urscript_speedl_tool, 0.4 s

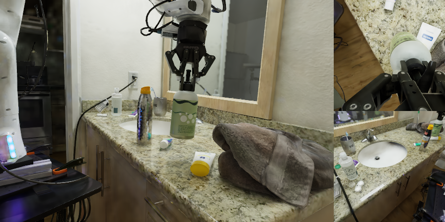R 55 16 582, -4 100 -6, 99 5 10, 27. Camera 220, 1 14 99, 100 -4 0

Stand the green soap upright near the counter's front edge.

speedl(in_tool([0.014, -0.116, 0.090, 0.01, 0.00, 0.32]), a=5)
rq_move(255)
